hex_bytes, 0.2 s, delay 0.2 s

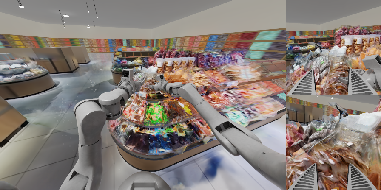R 91 353 735, -38 33 86, 88 -16 45, 71. L -33 214 537, 22 10 97, 98 0 -22, 78. Base. Camera 1551, 0 55 84, 100 -1 0

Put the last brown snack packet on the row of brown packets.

84E7F4795800812804561800800800800800800563800800800
